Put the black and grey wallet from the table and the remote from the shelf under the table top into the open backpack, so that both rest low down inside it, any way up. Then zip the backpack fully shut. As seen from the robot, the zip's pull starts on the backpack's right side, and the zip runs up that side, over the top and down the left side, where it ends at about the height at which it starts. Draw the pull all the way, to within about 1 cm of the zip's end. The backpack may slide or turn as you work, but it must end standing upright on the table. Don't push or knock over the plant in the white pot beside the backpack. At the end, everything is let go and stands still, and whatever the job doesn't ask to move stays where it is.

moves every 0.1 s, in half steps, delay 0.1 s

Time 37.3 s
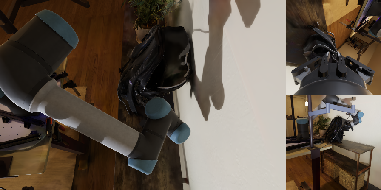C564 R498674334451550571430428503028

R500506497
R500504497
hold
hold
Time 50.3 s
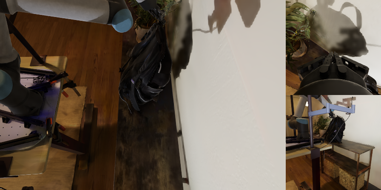C564 R526632419558581505552467421005

R502504499
R500504500
R502504499
R494514512490488500495
R488524524477474500495
R483534533466464501495
R481538535464462503495
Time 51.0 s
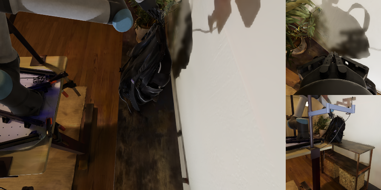C564 R525635422558581504559461430005

R480542533464464505495
R480544530464464505495
R482546526466468506495
R483548523469470506495
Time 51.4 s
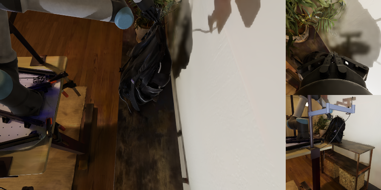C564 R521642428556583498574449456005

R486550521475476507495
R486550518478478507495
R489552516483484508495
R491554515488486507495
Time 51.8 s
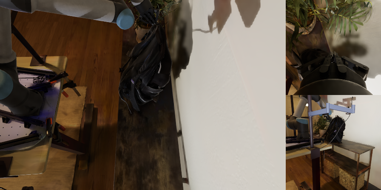C564 R519650432553584494581447476005

R496556511493492508495
R497554510495492506495
R499550506495496506495
R501544504496496505495
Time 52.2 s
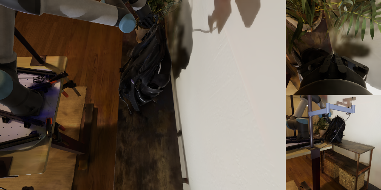C564 R518660434550586493585450484005

R501526502
R500510500
hold
hold
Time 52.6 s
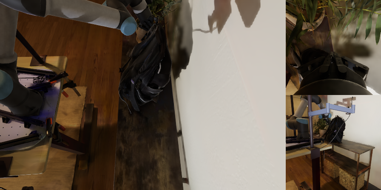C564 R518664435549587493586451485005

R500502497
R502504499
R502506499
R502508499
R502506499
R502506499
R502506499
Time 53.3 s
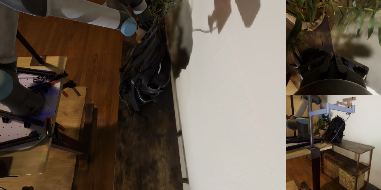C564 R518665435548587493586451485005

R502508499
R502508499
R502506499
R500504497
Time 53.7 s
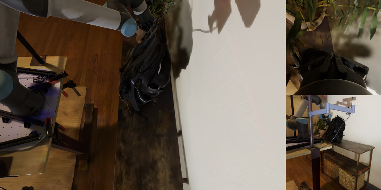C564 R518666435548587493586451485005

R500506497
R502506499
R502506499
R502506499
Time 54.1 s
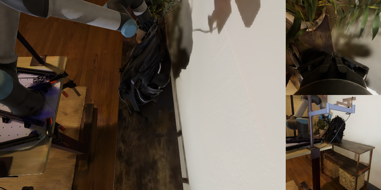C564 R518667435549587493586451485005

R502506499
R502508499
R502508499
R502508499
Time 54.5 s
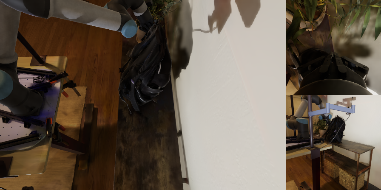C564 R518668435549587493586451485005

R502506499
R502506499
R502506499
R502506499
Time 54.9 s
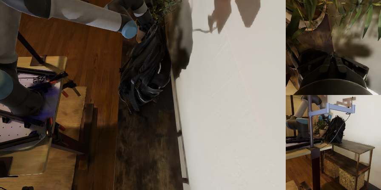C564 R518669435549587493586451485005

R502506499
R502506499
R502508499
R500500500
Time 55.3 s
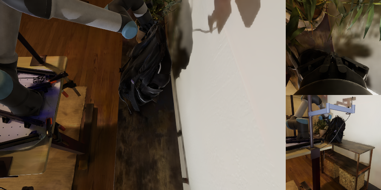C564 R519669435549587493586451485005

hold
hold
hold
hold
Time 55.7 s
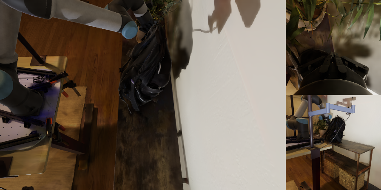C564 R519669435549587493586451485005

R500500500500500500518
R500500500500500500518
R500500500500500500518
R500500500500500500507
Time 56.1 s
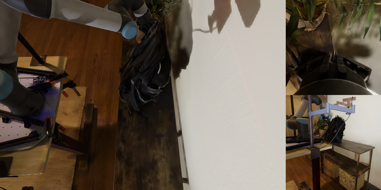C564 R519669435549587493586451485019

R492484506
R485466509
R473438511
R466424506
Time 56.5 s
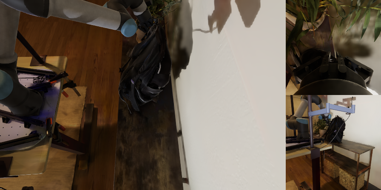C564 R517666436548587493586451485023

R460406503
R457400500
R463412501
R470432500
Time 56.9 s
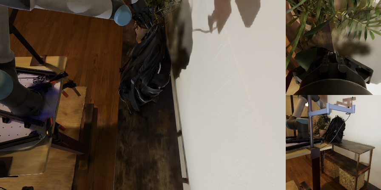C564 R510651436548587493586451485023

R484462502
R493480501
R498492501
R498492501
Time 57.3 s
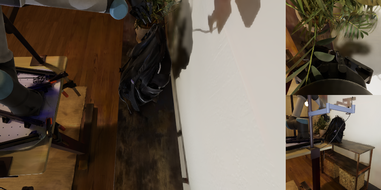C564 R508645436548587493586451485023

R498492501
R498492501
R498494501
hold
hold
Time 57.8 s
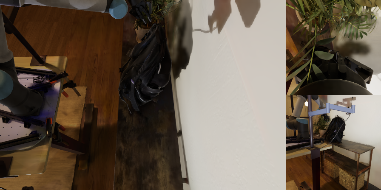C564 R507644436548587493586451485023

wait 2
R495474496
R488448491
R482410486
R478390484
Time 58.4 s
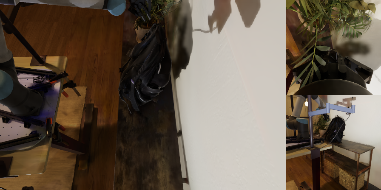C564 R506638435548587493586451485023

R477378483
R477378480
R482402483
R487424487
